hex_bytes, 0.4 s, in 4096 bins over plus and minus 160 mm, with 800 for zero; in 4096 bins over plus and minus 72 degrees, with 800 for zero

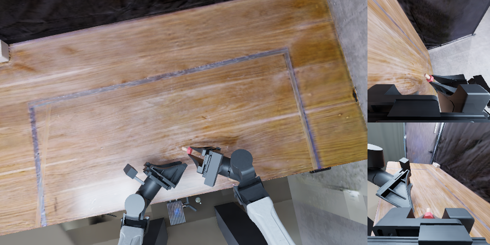R 29 836 25, -90 30 33, 27 -21 94, 20. L -8 846 -21, 58 9 81, 33 -94 -13, 53. Camera 959, 0 99 15, 100 0 0

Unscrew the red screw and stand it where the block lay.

7877E69788278F3917FFFB6E7B67D377E7826BD441
